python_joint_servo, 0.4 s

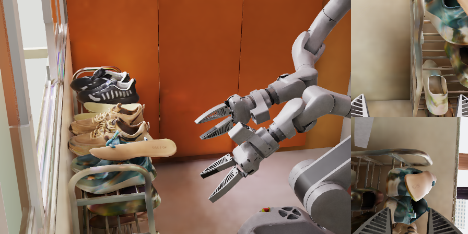R joints -42 -21 -76 -99 -53 -60 11, 503 56 137, 93 20 -30, 30 6 95, 50. L joints 67 1 0 -102 -1 55 -1, 518 231 32, 76 -1 -65, -1 -100 0, 119. Base. Camera 793 1415 792, -14 -90 -41, -99 15 0
right.servo_j([-0.740, -0.361, -1.320, -1.727, -0.916, -1.046, 0.193])
right.gripper.move(0.050)
left.servo_j([1.170, 0.018, -0.001, -1.783, -0.016, 0.965, -0.010])
left.gripper.move(0.119)
base.move(0.000, 0.000, 0.000)

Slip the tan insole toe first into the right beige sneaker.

base.move(0.015, 0.012, 0.000)
